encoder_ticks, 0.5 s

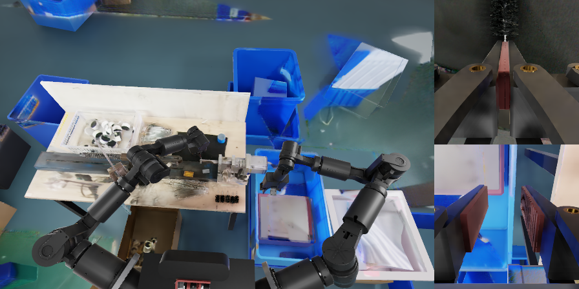R joints -17 30 25 -113 84 85 -105, 395 -289 134, 11 0 -99, 0 100 0, 32. L joints -25 101 -116 43 16 51 -70, 639 78 21, 20 -4 -98, 33 -94 10, 0. Camera -89 -45 1320, 53 2 -85, 6 -100 2
1853,2391,2330,758,3009,3011,859,32,1768,3192,731,2543,2232,2634,1257,0

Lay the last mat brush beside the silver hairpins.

1853,2391,2330,758,3009,3011,859,32,1721,3177,728,2588,2224,2636,1257,1
